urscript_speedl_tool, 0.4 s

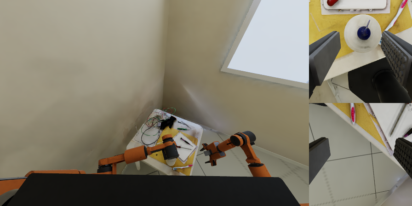R 346 796 269, -12 99 11, -17 -13 98, 70. L 123 787 296, 20 97 16, 66 -1 -75, 48. Base. Camera 1000, 0 70 72, 100 1 0

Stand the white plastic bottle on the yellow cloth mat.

speedl(in_tool([0.000, 0.000, 0.000, 0.00, 0.00, 0.00]), a=5) # right
rq_move(0) # right
speedl(in_tool([-0.038, -0.103, -0.142, 0.00, -0.02, 0.00]), a=5) # left
rq_move(1) # left
set_base([0.000, 0.000, 0.000])
